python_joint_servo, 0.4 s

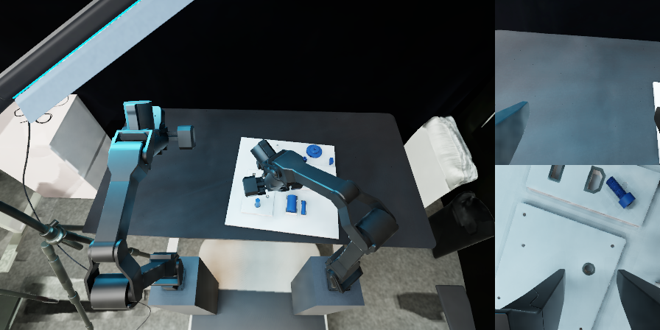R joints 37 94 64 -45 2 26, 278 -50 70, 23 12 -97, 20 -98 -8, 36. L joints 0 69 74 -44 0 0, 352 252 284, 78 0 -63, 0 -100 0, 86. Camera -134 4 867, 54 2 -84, 0 -100 -2
right.servo_j([0.640, 1.644, 1.116, -0.784, 0.040, 0.448])
right.gripper.move(0.036)
left.servo_j([0.001, 1.208, 1.288, -0.763, -0.004, 0.001])
left.gripper.move(0.086)

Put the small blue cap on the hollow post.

right.servo_j([0.605, 1.656, 1.104, -0.735, 0.001, 0.764])
right.gripper.move(0.037)
